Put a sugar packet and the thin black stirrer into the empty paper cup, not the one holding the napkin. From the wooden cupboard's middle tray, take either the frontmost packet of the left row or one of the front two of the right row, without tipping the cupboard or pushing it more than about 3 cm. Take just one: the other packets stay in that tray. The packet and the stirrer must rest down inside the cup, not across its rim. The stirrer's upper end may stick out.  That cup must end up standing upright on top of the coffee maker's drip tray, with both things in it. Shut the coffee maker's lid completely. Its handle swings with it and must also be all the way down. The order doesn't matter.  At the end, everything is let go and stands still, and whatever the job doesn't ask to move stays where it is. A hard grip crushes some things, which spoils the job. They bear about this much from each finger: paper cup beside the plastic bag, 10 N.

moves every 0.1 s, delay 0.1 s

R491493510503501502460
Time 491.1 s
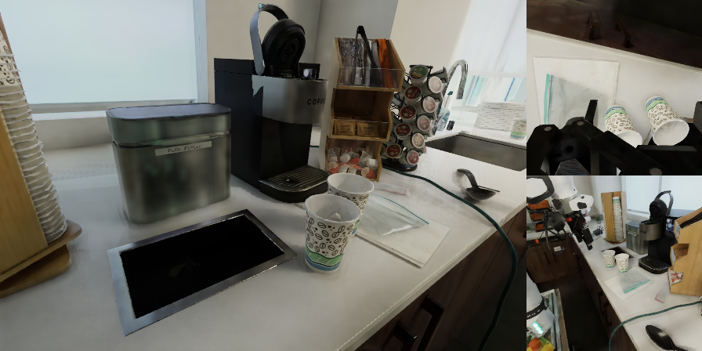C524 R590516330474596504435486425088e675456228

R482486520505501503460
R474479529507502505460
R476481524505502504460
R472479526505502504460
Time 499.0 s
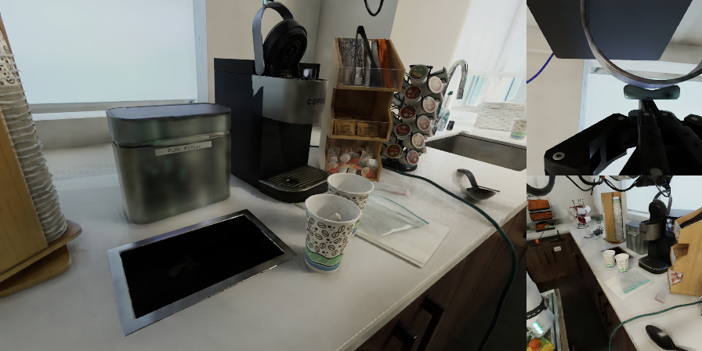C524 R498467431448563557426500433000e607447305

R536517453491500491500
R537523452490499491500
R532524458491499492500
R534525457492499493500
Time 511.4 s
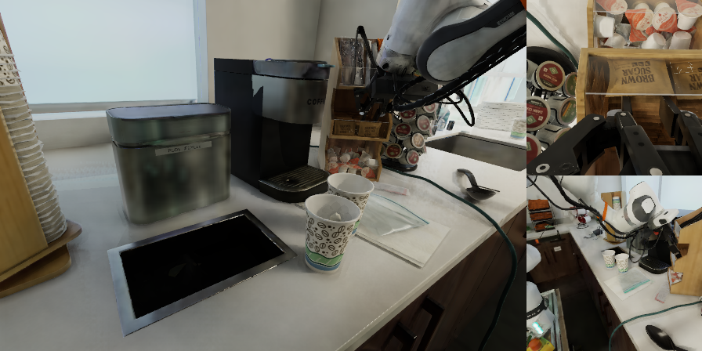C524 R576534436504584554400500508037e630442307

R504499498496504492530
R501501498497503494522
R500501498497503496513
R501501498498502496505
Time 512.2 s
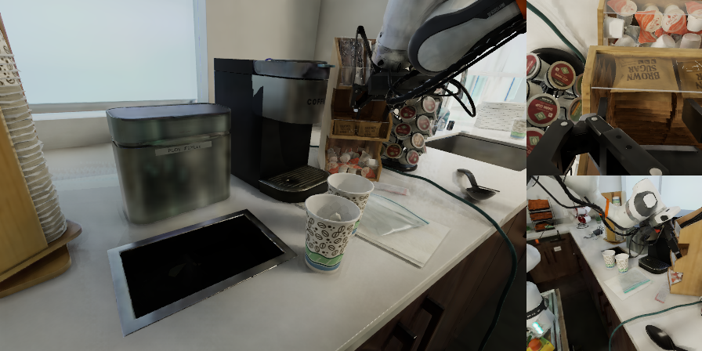C524 R577534436511586550401506511072e630442308

hold
hold
hold
hold
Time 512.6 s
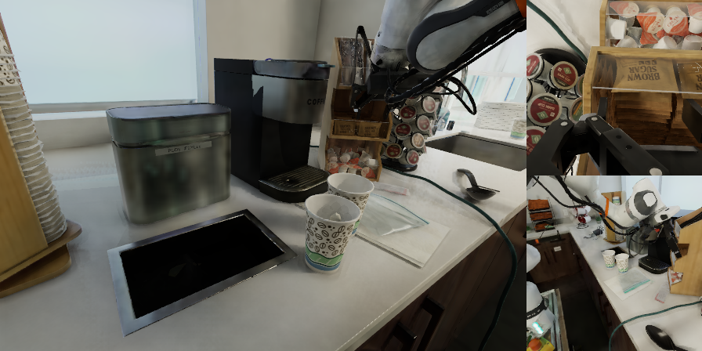C524 R577533436513586550401508512072e629442308

hold
R500503501501500502500
R501506502501499503500
R501508503501499504500
R501509503501499504500
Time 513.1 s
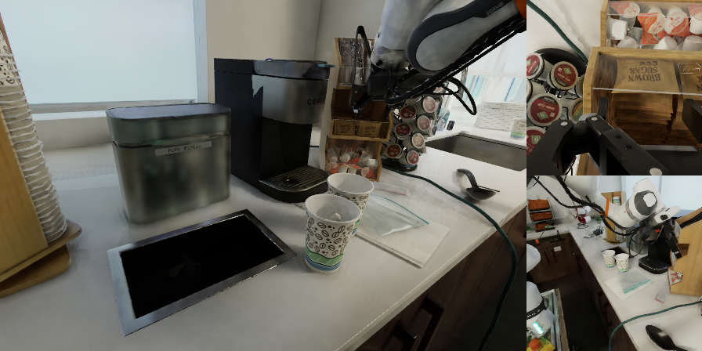C524 R577534436513586550401508512072e629443308

R500510502501499504500
R500510501501499503500
R500507501502499503500
R500504501502499503500
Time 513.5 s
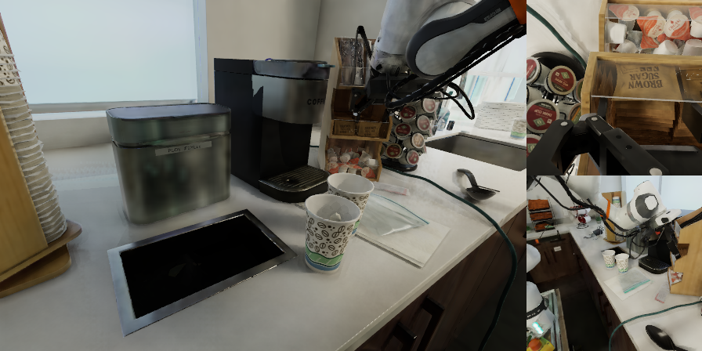C524 R577536436512586549401507511072e630443310

R500503500502500503500
R500503500502500503500
R500503500502500503500
R500503500502499503500
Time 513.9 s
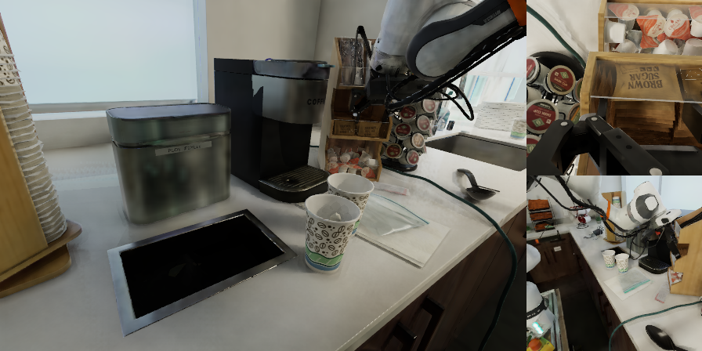C524 R577536437511586549401507511072e630443310

R501503499
R502504497
R502504496
R502504496
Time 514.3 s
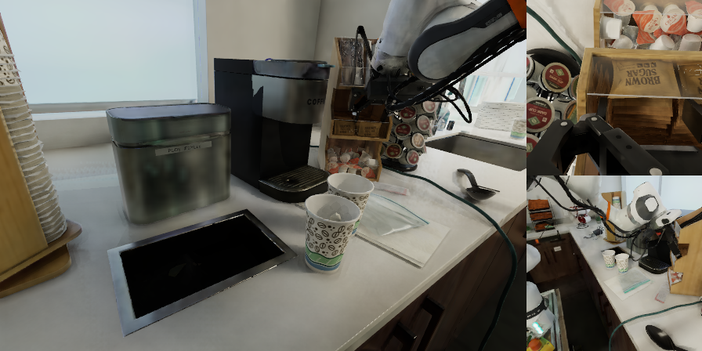C524 R576536438509585551401504510072e630443310

R503504496
R503504496
R503504496
R502504496
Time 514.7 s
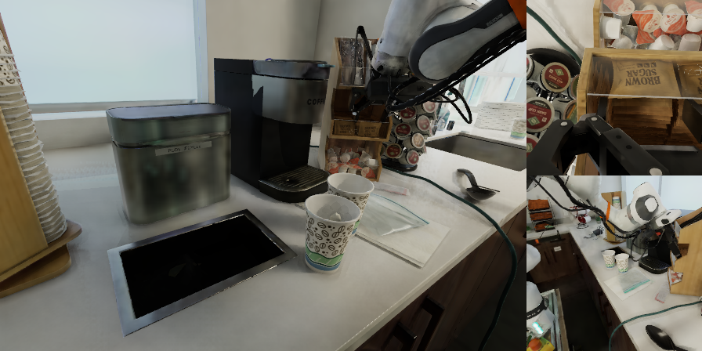C524 R576536438509585551401504510072e630443310

R503504495498501499500
R503504494
R503504493497501499500
R503504492497501499500
R503504492497501499500
R503504492497501499500
R503504492497501499500
R503504492497501499500
R503504492497501499500
R503504492497501499500
R503504492497501499500
R503504492497501499500
R503501493497502498500
R502499493497502498500
R502499493497502498500
R502499494497502498500
R501501494497502498500
R501503494497502499500
R501502494497502499500
R502502495497502499500
R502502495497502499500
R502502495497502499500
R502502495497502499500
R502502495497502499500
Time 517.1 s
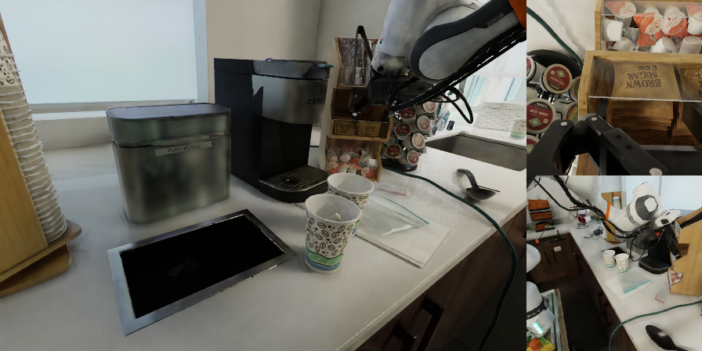C524 R577536437509586551401505510072e630443310

R502501496498501498500
R503500497
R503499499
R503499499
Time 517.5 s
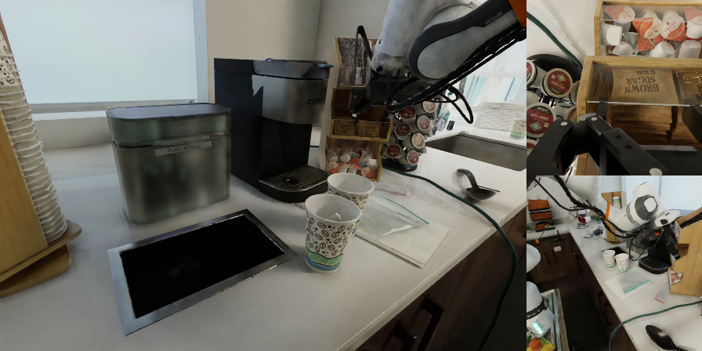C524 R576537436510586550401505511072e630443309

R503499499499501499483
R503499499499501499483
R502499499499500499485
R499501500499500500495
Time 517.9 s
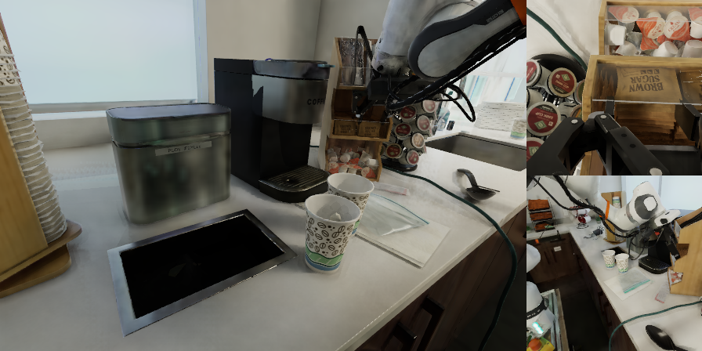C524 R577537436511586549401506512059e630443309

R498501501
R498501501
R498501501
R498501501
R498501501
R498501501
R498501501
R498501501
R498501501
R498501501
R498501501
R498501501
R498501501
R498501501
R498501501
R498495501504498502490
R498489502508496504490
R498483502514495505490
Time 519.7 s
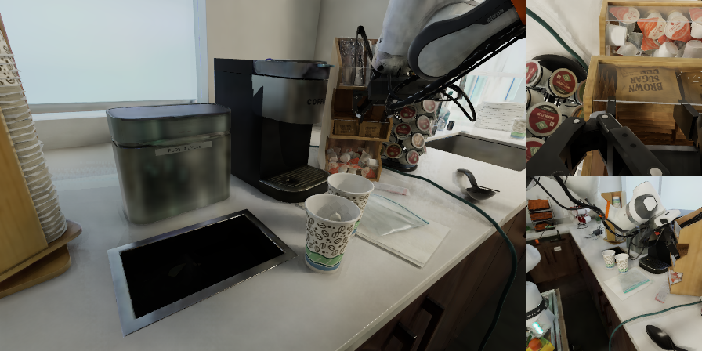C524 R577536436511586549401506512058e630443309

R498477502519495504490
R499471500523496502490
R498466497526497500490
R497464494526498500490
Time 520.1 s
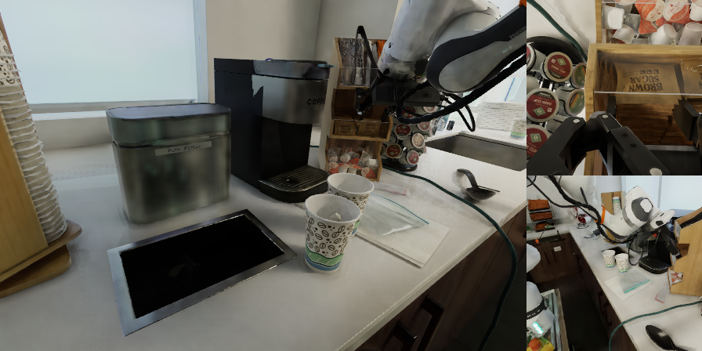C524 R578534437508579560400502510058e630441306

R495465491526498500490
R494467489522497501490
R493469487519497501490
R494474486514497501490
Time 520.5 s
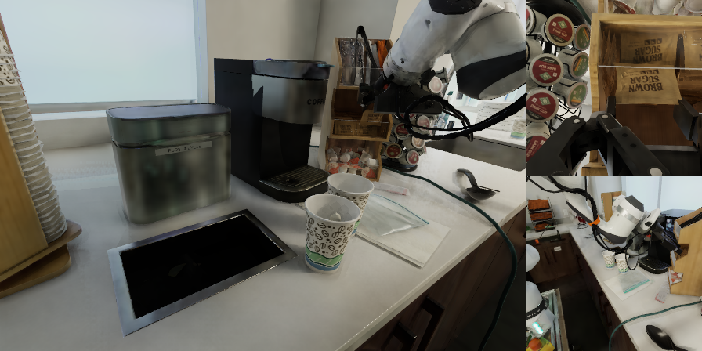C524 R578526436509560580401502510058e629438299

R495478485510498501490
R496481484506498500490
R497483483504499500490
R496485478500499500490
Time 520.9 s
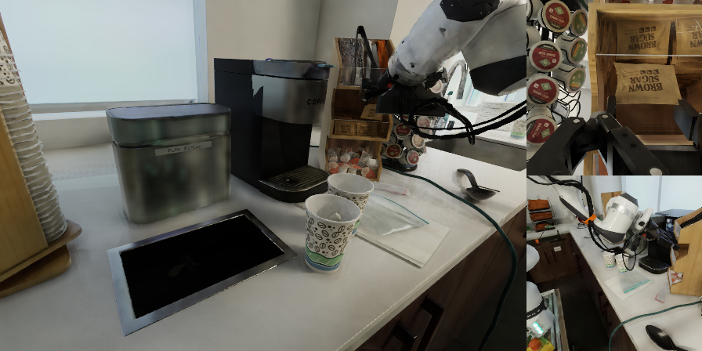C524 R577522433508553584400500509058e628437294

R496486472497499500490
R494490461491498501490
R492492453487497501490
R492493455487496501490
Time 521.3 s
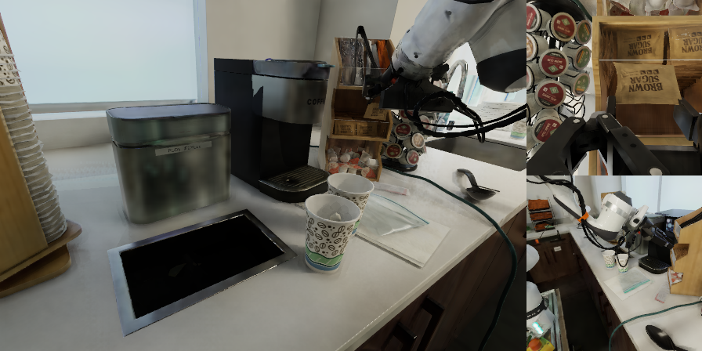C524 R577521426509558581401499512058e628435288

R486495455489495500490
R481499455491494500490
R477502454492494500490
R483500467495495500490
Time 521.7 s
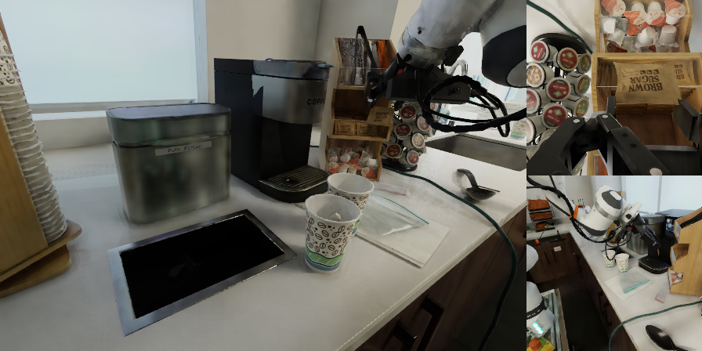C524 R573522413507569572401500511058e628434279

R483500468496495499490
R481501468496496499490
R477504464495496499490
R480501470496496499490
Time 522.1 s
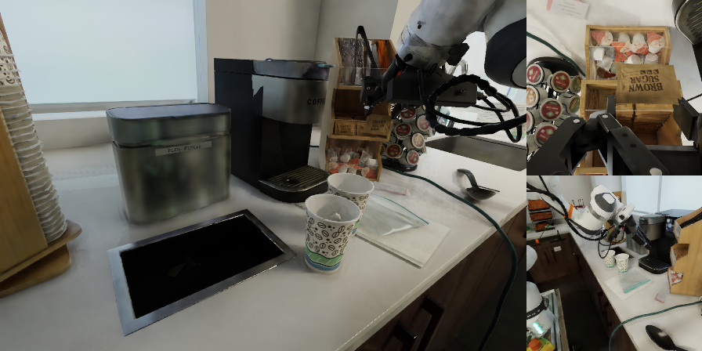C524 R567526403505574567400499508058e628433274

R479501469496496499490
R477501467496496499490
R474503463495495499490
R478500470497496499490
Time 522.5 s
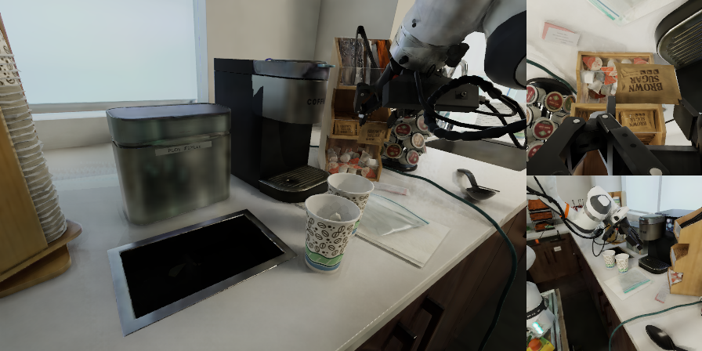C524 R561529393504579562400499507058e628433271

R478500469497496499490
R477501468496496499490
R475502465495496500490
R478500471496496500490
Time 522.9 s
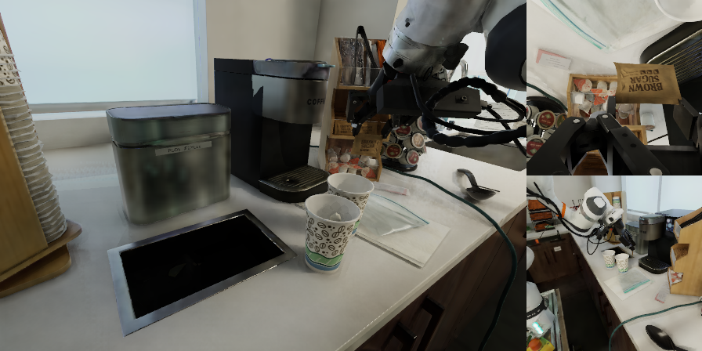C524 R555533383503582557400500505058e628433269

R480498474497496500490
R483497478498496499490
R484497480498496499490
R485496483499496500490
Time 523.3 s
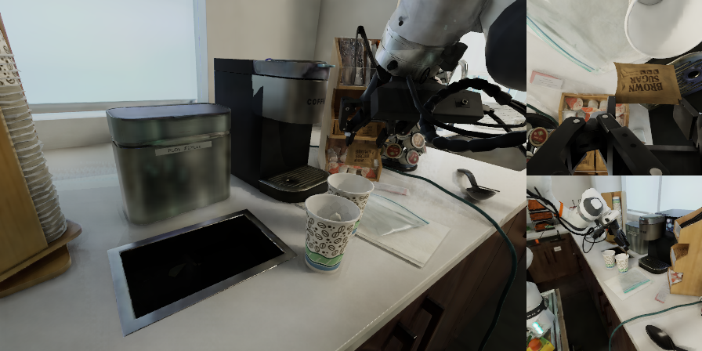C524 R550536375502585552400500504058e628433268

R487495486499496500490
R489494489500497500490
R490494491500497500490
R490493491500497500490
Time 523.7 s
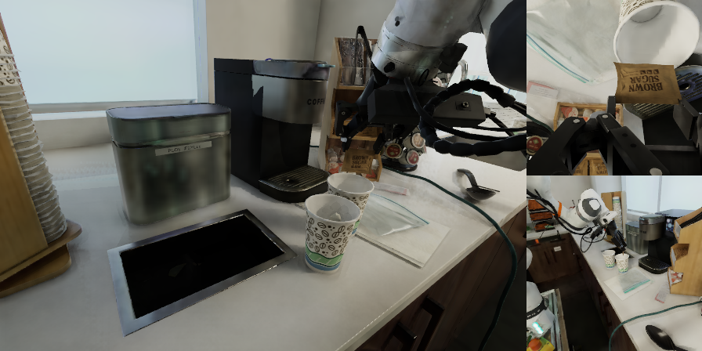C524 R547537371501586550400500503058e628433268

R490494491
R489494491500497500490
R491493493501497500490
R492492496
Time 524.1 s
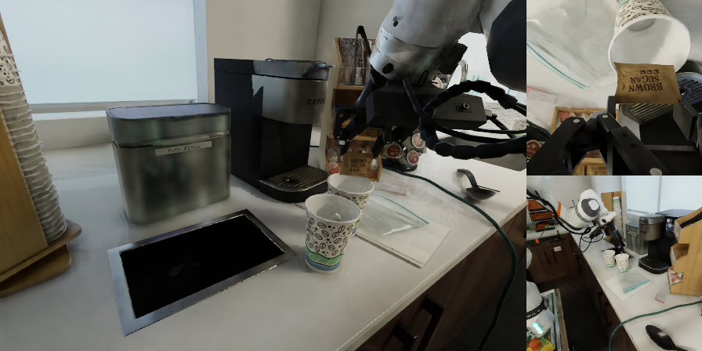C524 R546538368501587549400500502058e628433267

R494491498
R494491499
R494491499
R494491499
R495491500
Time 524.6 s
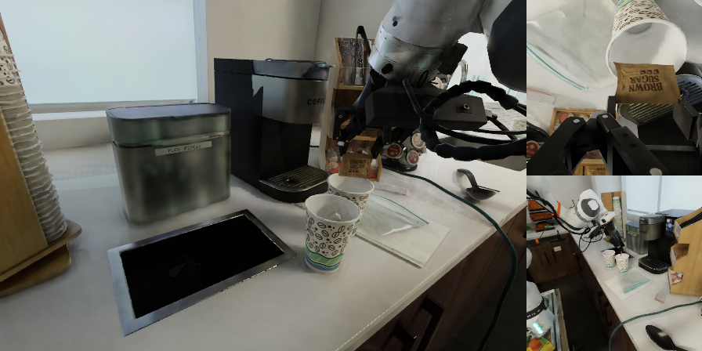C524 R545538367501587549400500501058e628433267

R496493501
R497495501
R498498501
R498500501
